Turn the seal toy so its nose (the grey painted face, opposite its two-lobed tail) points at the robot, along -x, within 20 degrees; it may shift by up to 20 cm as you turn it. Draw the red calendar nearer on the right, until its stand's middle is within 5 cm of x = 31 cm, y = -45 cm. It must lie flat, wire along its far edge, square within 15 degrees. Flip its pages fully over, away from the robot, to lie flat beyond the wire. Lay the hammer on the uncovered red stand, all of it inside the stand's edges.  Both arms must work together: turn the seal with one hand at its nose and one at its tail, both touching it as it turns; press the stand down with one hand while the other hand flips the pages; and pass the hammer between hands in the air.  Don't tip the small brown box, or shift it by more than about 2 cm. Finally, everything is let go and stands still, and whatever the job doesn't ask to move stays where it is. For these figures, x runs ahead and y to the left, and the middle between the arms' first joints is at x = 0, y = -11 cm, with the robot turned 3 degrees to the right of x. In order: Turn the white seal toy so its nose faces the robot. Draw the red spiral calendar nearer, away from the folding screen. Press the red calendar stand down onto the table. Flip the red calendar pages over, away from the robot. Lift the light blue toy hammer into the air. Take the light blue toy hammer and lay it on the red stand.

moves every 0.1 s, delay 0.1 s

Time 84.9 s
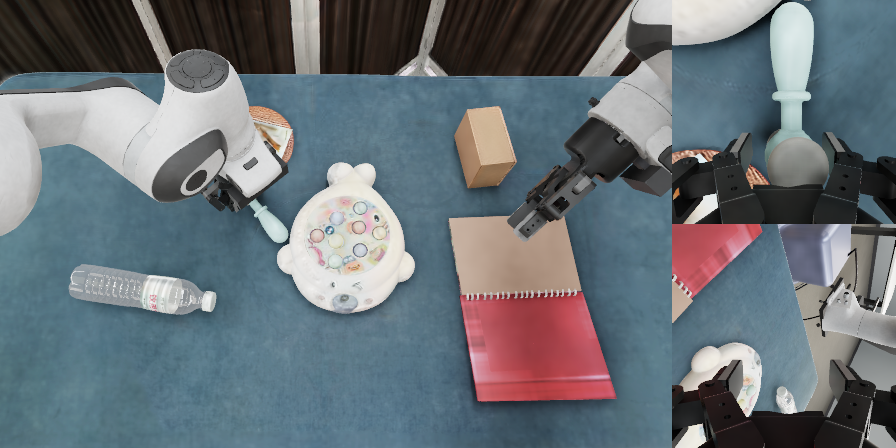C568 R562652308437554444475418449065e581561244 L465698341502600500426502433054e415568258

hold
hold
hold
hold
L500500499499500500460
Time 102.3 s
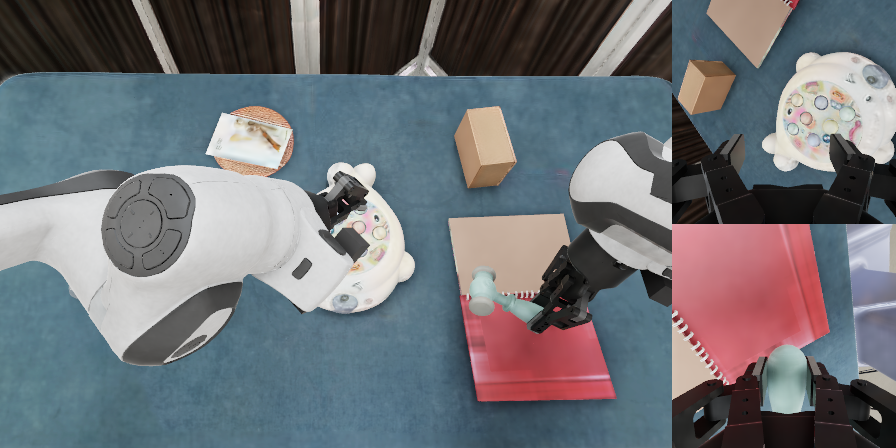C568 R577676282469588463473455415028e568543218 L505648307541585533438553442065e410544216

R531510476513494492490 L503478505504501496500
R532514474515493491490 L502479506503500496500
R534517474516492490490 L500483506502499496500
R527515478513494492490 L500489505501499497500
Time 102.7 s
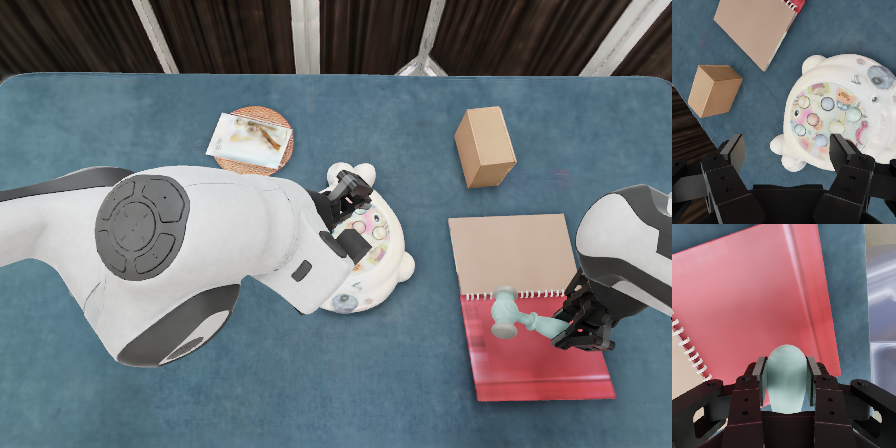C568 R587680278481595475477471407028e567541212 L506643308544583535438556445065e407544215

R523521477514493491490 L500495502
R520525480516492491490
R515521484513494492490 L501503500
R509523484511495493490 L501504500
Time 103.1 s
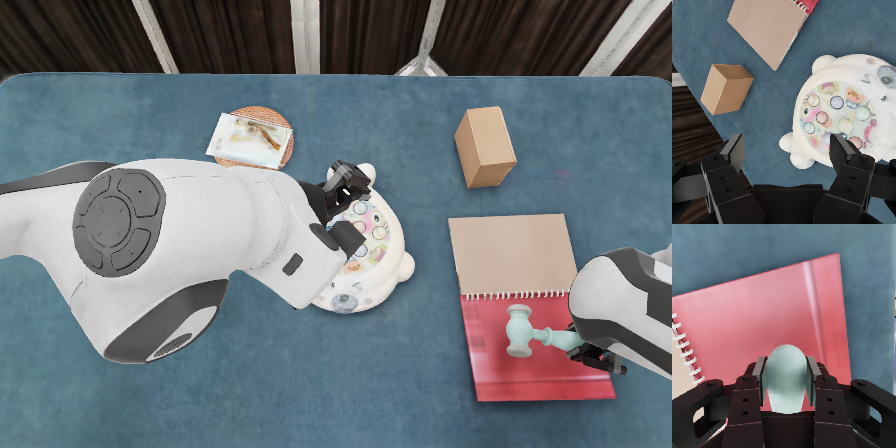C568 R593687275491599488483487402028e566540209 L506641308546581535440558445065e404545215

R506521487510496494490 L501504500
R505521491510496494490 L501504500
R505521492508496495490 L501503501
R504521492504498497490 L501503501
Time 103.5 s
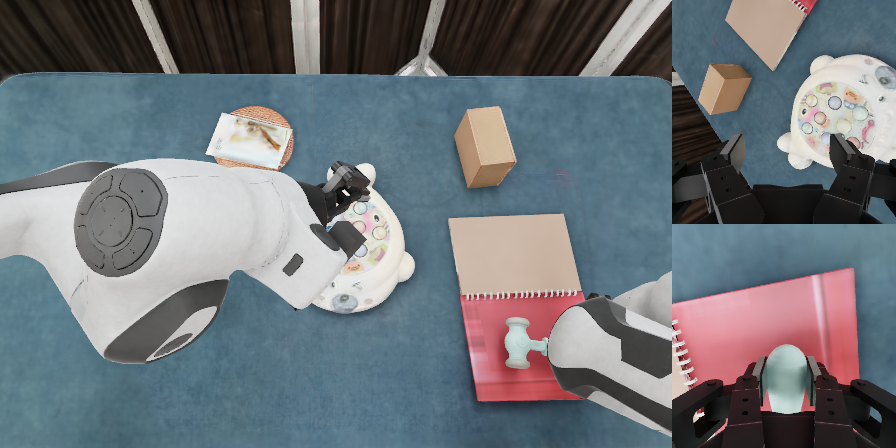C568 R594691273499600499488498401028e566540209 L506642308546582535440557444065e404545215

R503521493 L501502502
R504520494 L500502502
R505520495 L500502503
R505520495 L499502503
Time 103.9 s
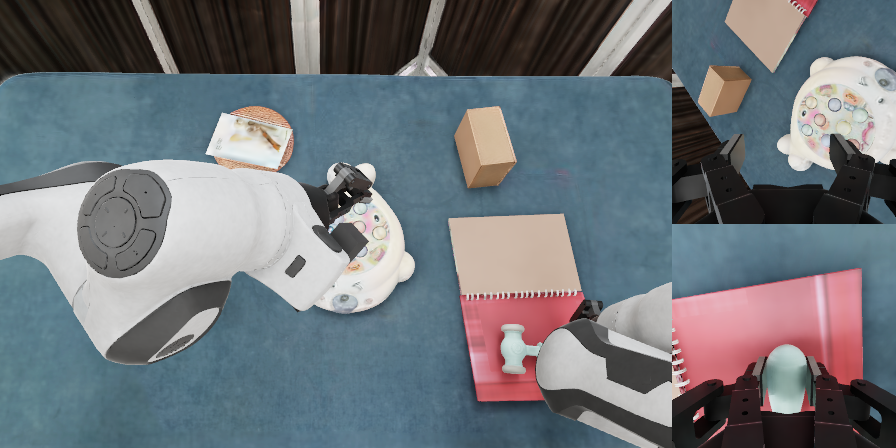C568 R593695273500600500491500400028e568541212 L506642308546582534440557444065e405545215

R505519496 L499502503
R504517496 L499501503
R504514497499503500490 L500500503
R504511497500503500490
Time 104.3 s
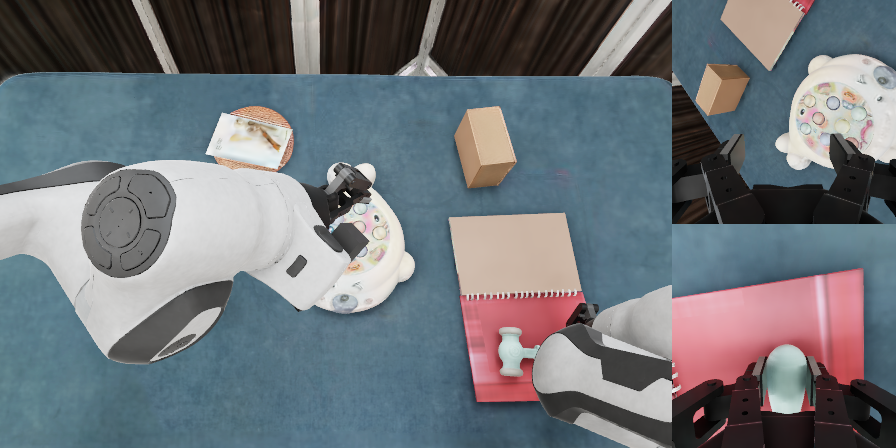C568 R593697272500600500492500400028e569542214 L506642308545583535439556444065e406545215

R505509498500504500490
R504508498500504500490
R504508498499504500490
R503508498499503500490
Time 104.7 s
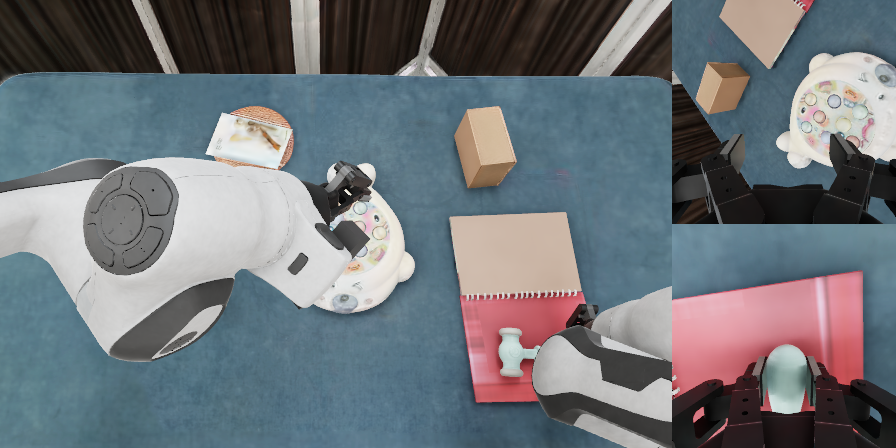C568 R594698272500600500491500400028e570542215 L506642309544583535439556444065e406545215

R502506499
R501504501
R501501502
R500499502
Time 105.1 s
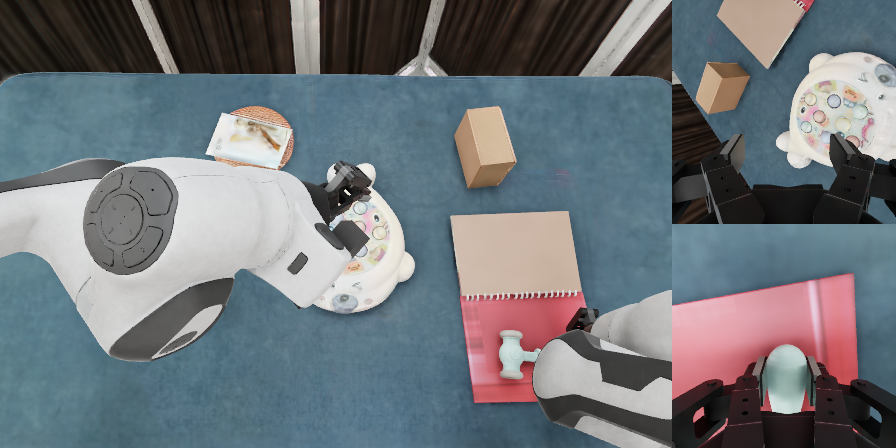C568 R594700271500600500489500401028e571543217 L506642309544583535439556444065e406545215

R500499502
hold
hold
hold
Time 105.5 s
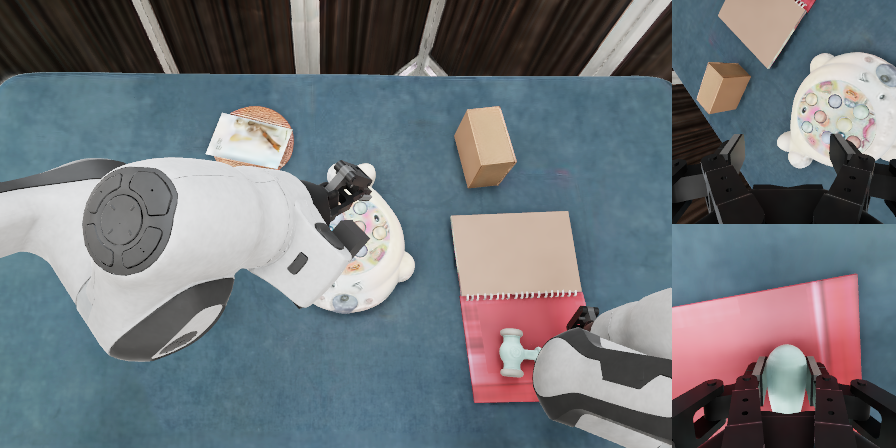C568 R595700272500600500489500401028e571543217 L506642309545582535439557444065e406545215

hold
R499499499500500501537
R499499499500500501537
R499499499500500501537
R499499499500500501528
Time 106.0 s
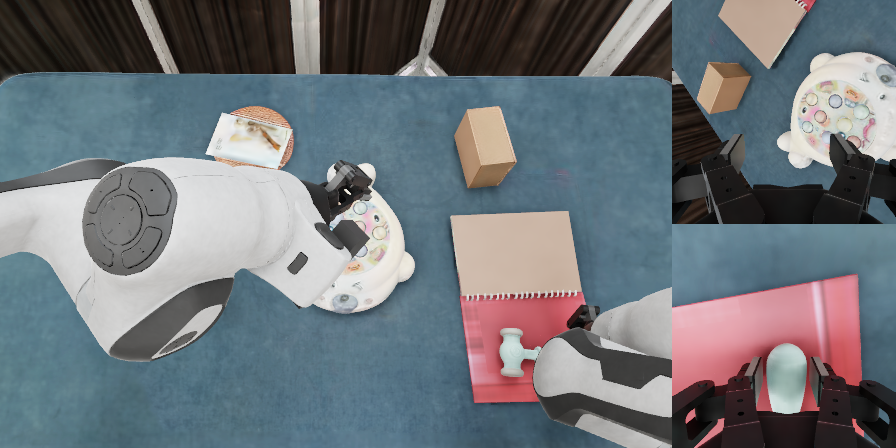C568 R595700272500600500489500401043e571543217 L506642309545582535439557444065e406545215

R499499499500500501515
hold
hold
R501499498
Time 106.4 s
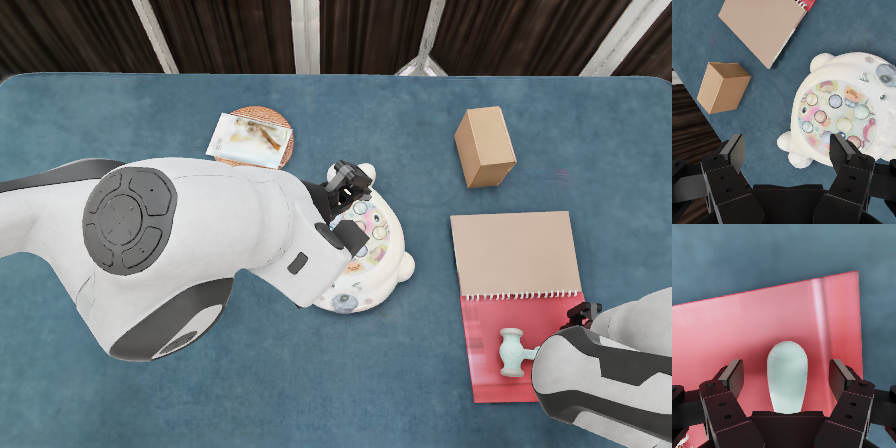C568 R594700272500600500488500401065e571543217 L506642309545582535439557444065e406545215

R501499499
R501499499
hold
hold
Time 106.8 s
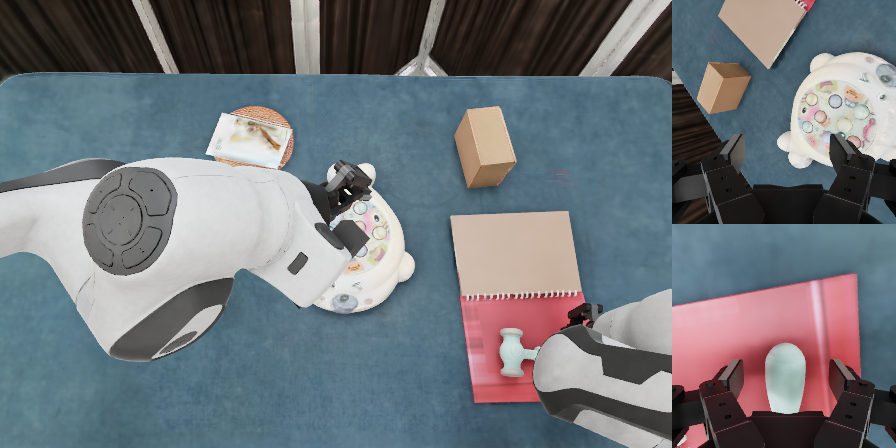C568 R595700272499600500489500401065e571543217 L506642309545582535439557444065e406545215

hold
R500493500
R500487500
R500470500
R501455501
R501437500
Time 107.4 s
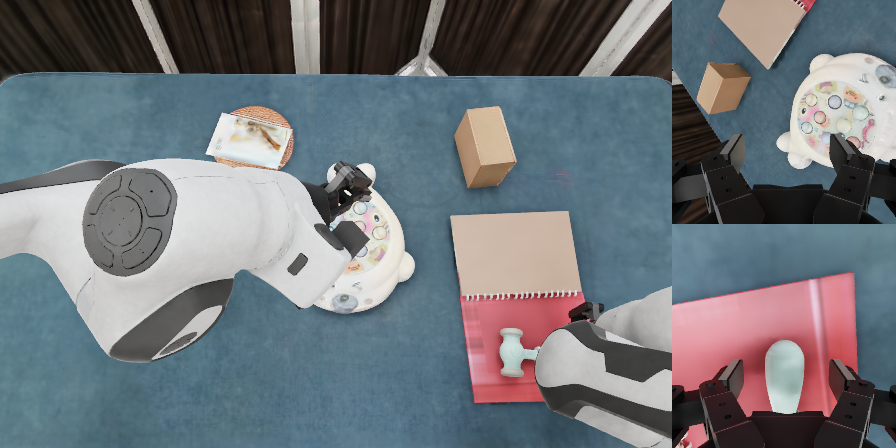C568 R594698272498600499489498401065e569542214 L506642309545582535439557444065e406545215

R501424500
R500419498
R499419497502500498500
R498443497502500498500
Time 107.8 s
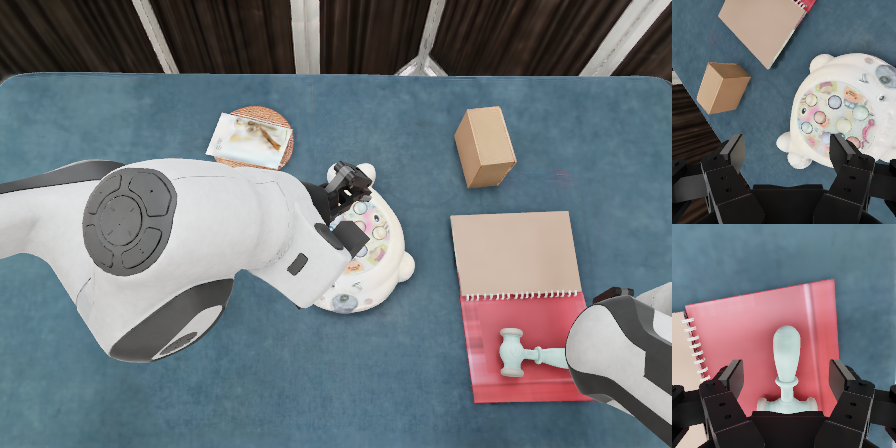C568 R595675272499600498489498401065e559538195 L506642309545582535439557444065e406545215

R497468497
R497489497
R496502497
R496506497
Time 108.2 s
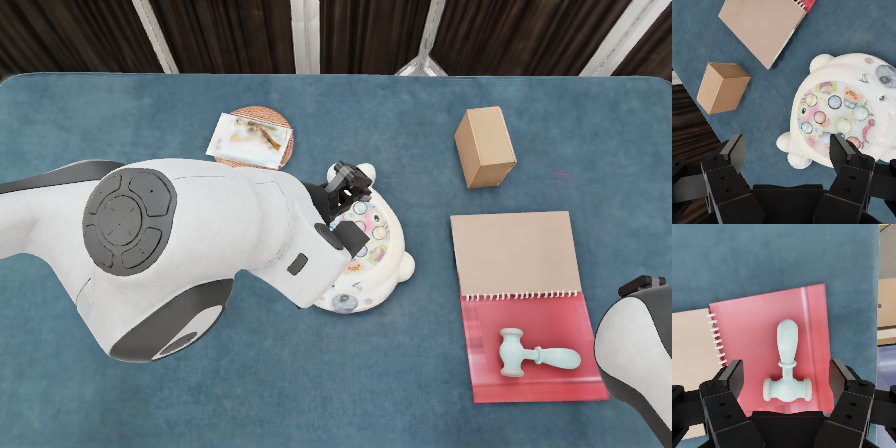C568 R595666272500600500489500401065e552538184 L506642309545582535439557444065e406545215

R497506497
R497505498
R498503500
R499502501
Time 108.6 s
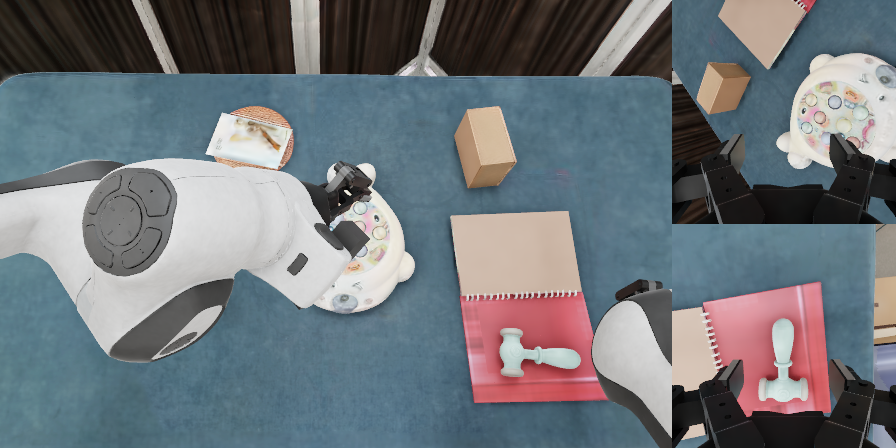C568 R595667271500600499489499401065e552538184 L506642309545582535439557444065e406545215

R500501502
R500501502
hold
hold
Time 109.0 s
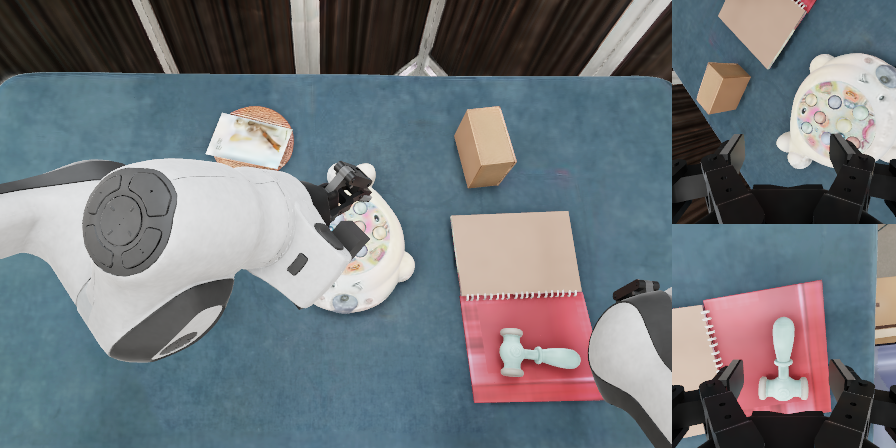C568 R594667271500600499490499401065e553538184 L506642309545582535439557444065e406545215

hold
hold
hold
hold
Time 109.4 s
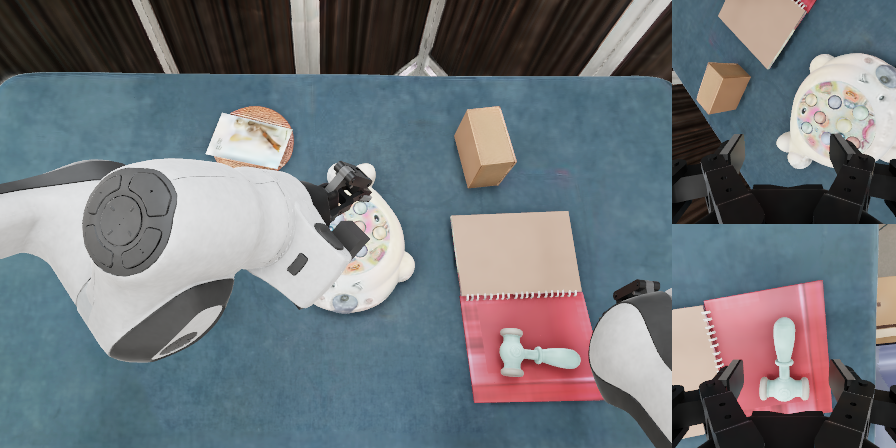C568 R594667271500600500489500401065e553538184 L506642309545582535439557444065e406545215

hold
hold
hold
hold
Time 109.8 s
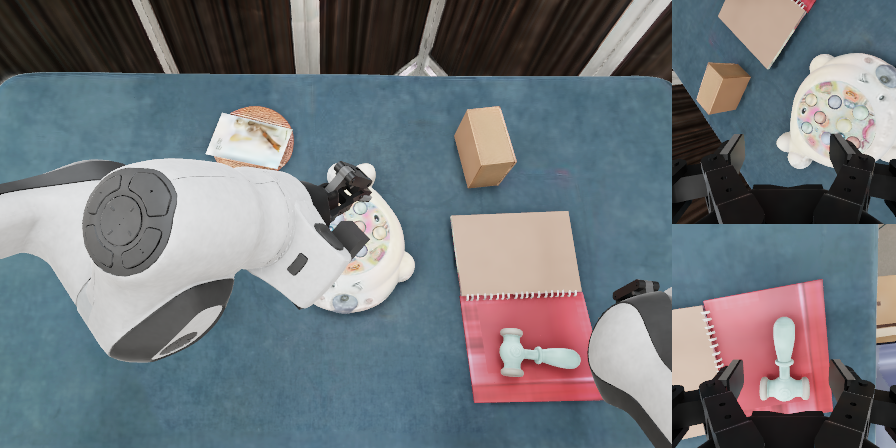C568 R594667272500600500489500401065e553538184 L506642309545582535439557444065e406545215

hold
hold
hold
hold
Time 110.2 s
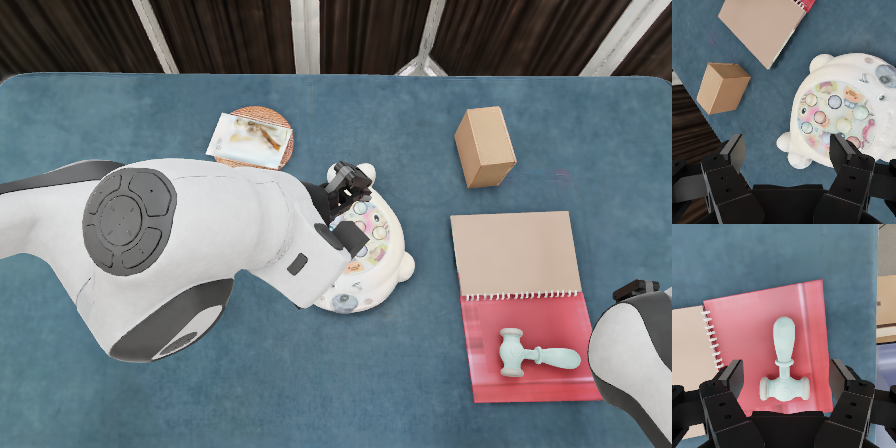C568 R594667272500600500489500401065e553538184 L506642309545582535439557444065e406545215

hold
hold
hold
hold
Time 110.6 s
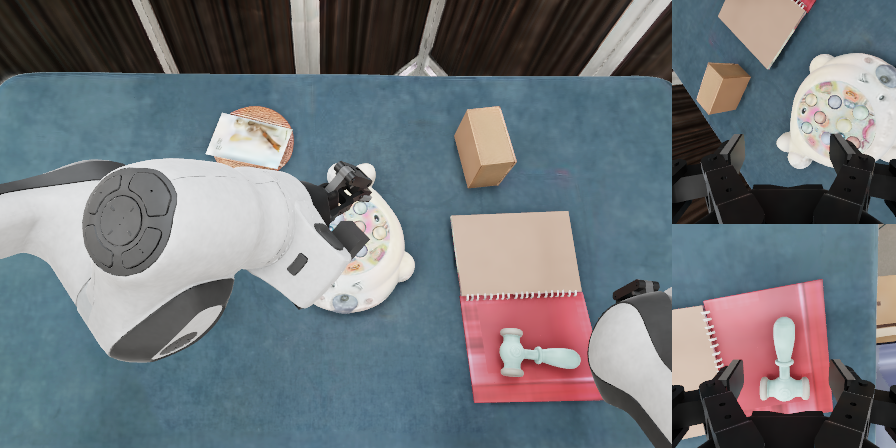C568 R594667272500600500489500401065e553538184 L506642309545582535439557444065e406545215

hold
hold
hold
hold
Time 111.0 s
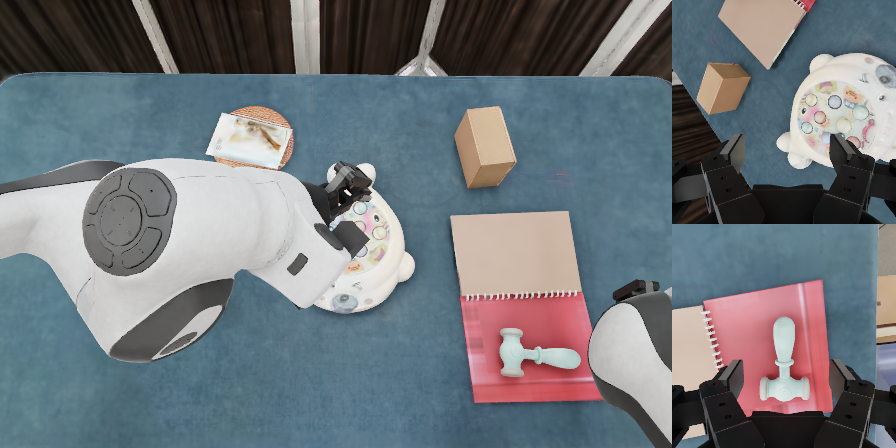C568 R594667272500600500489500401065e553538184 L506642309545582535439557444065e406545215

done
